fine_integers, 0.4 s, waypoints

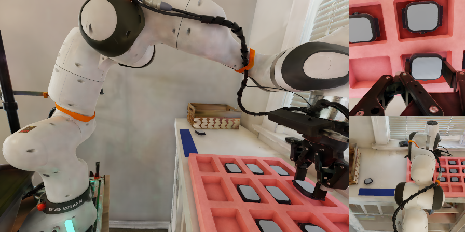R 580 -343 57, -2 -3 -100, 46 89 -4, 52. Camera 150 -474 286, 39 89 -26, 92 -38 7
57994,-34282,5689,-7385,-30381,581,5173

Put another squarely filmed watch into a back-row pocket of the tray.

58903,-34317,5875,-6041,-30841,62,1177
